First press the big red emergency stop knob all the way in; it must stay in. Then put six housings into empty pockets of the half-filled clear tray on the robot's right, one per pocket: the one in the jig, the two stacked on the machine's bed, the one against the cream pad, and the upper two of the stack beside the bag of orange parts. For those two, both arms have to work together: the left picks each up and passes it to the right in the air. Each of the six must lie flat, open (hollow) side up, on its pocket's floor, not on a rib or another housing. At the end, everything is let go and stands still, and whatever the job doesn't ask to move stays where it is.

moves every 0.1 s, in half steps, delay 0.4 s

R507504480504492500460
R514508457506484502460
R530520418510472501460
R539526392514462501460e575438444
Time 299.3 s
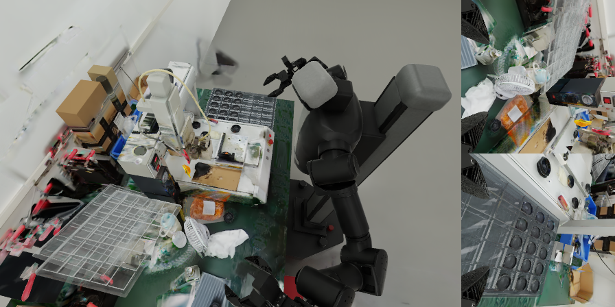C555 R549741529420559488483496598093e650723472 L501709283438559552565501576092e604705289

R548530377516458499460e586418450
R556534371516456497460
R552534369514458499467
R550534371516456501482e563402487
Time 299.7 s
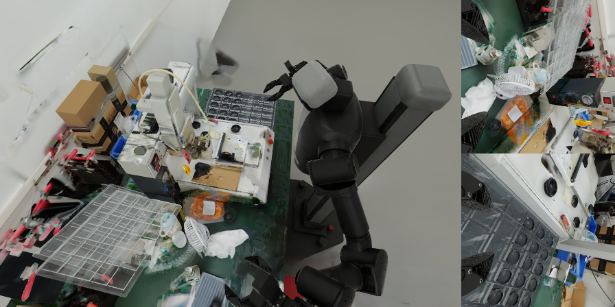C555 R552743518421559480467488594051e655719465 L501709283438559552565501576092e604705289

R544540370516456499500e546418500
R536546372514456497500
R516546377514456501500
R498550384514458503500e508486544
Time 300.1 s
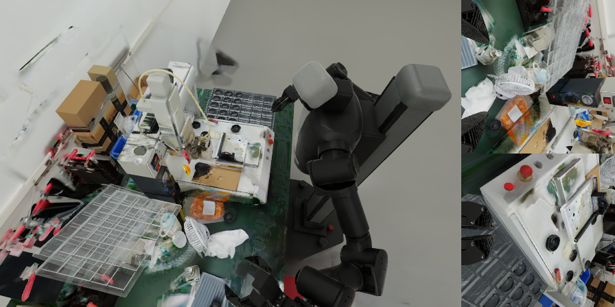C555 R560747495428561467443477579005e669705457 L501709283438559552565501576092e604705289

R492538412510468501500e507484562
R497526434506476500500
R497514470502490500500
R498502490e501496516
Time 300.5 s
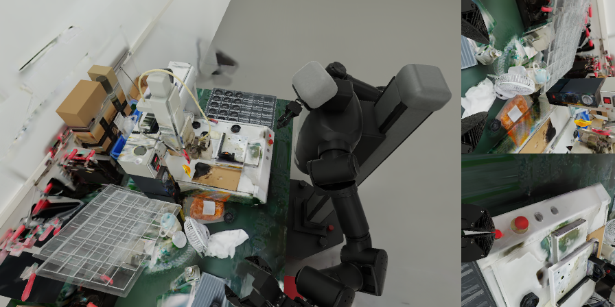C555 R566758468442566453420466550000e675694458 L501709283438559552565501576092e604705289

Re503492516
R504502498
hold
hold
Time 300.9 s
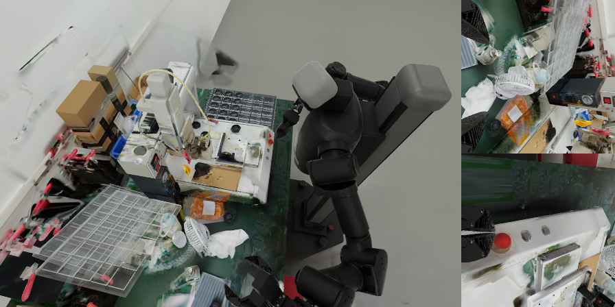C555 R565762457448568449415464538000e675693465 L501709283438559552565501576092e604705289

hold
R485498489
R473494477
R467498480e492504546
R471508489e491500563
R492508492
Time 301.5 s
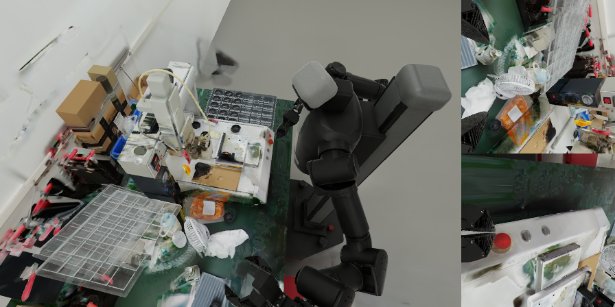C555 R565763457448568449415464538000e675692467 L501709283438559552565501576092e604705289

R498502496
hold
hold
R496504500
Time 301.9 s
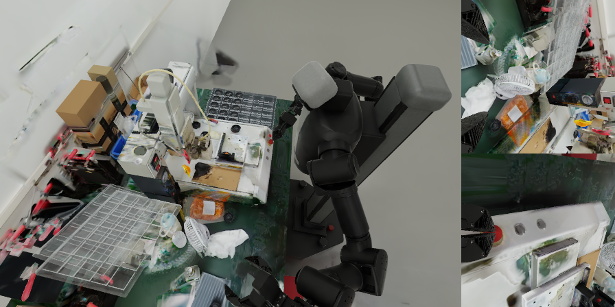C555 R559763454448568448415464538000e674694473 L501709283438559552565501576092e604705289

R496506502
R496506502e497494528
R496506502e498490532
R498506500
R498504500
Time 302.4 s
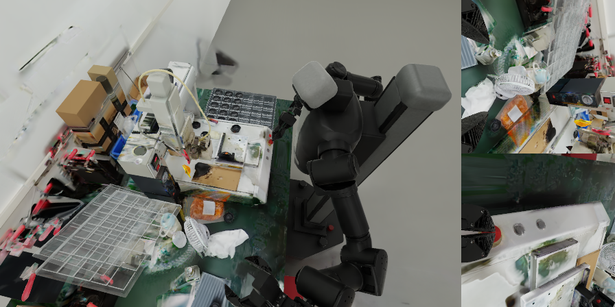C555 R559763454448568448415464538000e674694474 L501709283438559552565501576092e604705289

R498504502
R500500500
hold
hold
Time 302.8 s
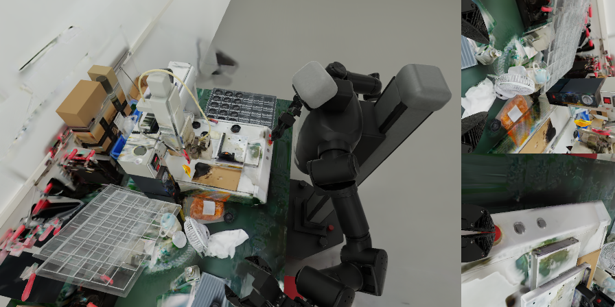C555 R558764454448568448415464538000e673693478 L501709283438559552565501576092e604705289

hold
R506478502
R512458503
R488446533507500490540
R459446562515500477540e457544570
R411444567519498477540e391592634
R385454560521496475538
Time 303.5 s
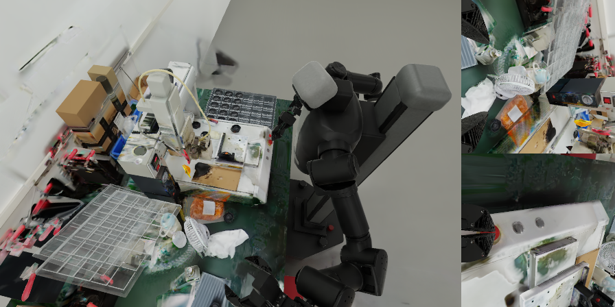C555 R559761454448568448415464538000e672693479 L501709283438559552565501576092e604705289

R358464543521494475526e246564697
R343476532523494475516e204512671
R341486532525496471506e201474617
R336490540526498467500e205452569
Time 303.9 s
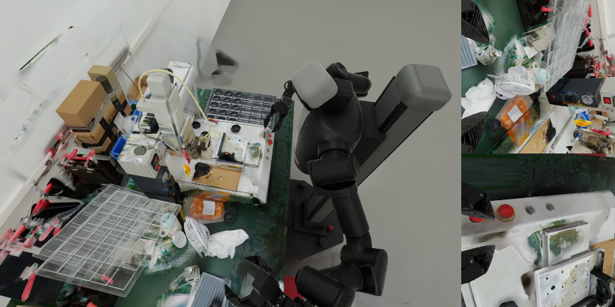C555 R550754466462581456410479537042e659700494 L501709283438559552565501576092e604705289

R352490543526500469500e252442536
R368488547527502473500e293436518
R408484539519502483500e364446509
R449484525512502495500e434466503
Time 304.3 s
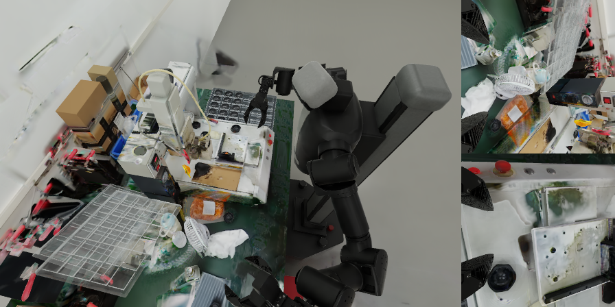C555 R528752469478590462406491533063e617707520 L501709283438559552565501576092e604705289

R484492507
hold
hold
hold
